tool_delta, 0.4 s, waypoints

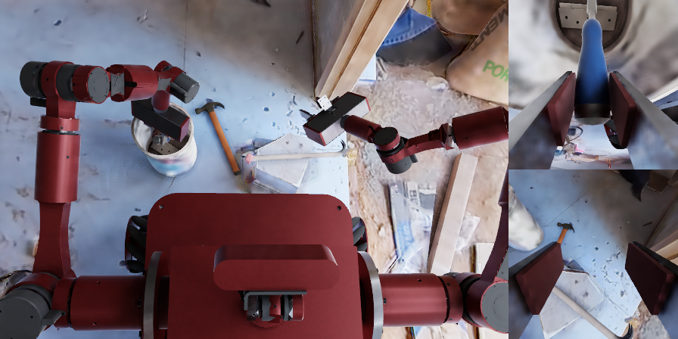R 227 1116 484, -44 71 55, 78 -1 62, 53. L -209 1250 433, -15 96 -25, 87 1 -50, 26. Camera 1479, 6 96 26, 100 -6 0

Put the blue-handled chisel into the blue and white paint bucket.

R500500500500500500501 L516500541500495500474
